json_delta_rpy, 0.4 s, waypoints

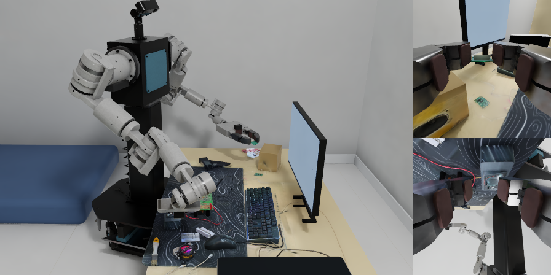R 332 -339 101, -35 74 -57, -91 -41 3, 52. L 480 365 184, 77 -64 -3, -64 -77 -3, 38. Camera 940 -1678 962, -32 88 -34, 94 34 0

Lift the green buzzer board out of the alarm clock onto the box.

{"right": {"position": {"x": 0.1, "y": 0.1, "z": 0.0}}, "left": {"position": {"x": 11.8, "y": 78.4, "z": -7.9}, "rotation": {"roll": -0.2, "pitch": 0.0, "yaw": 9.4}}}
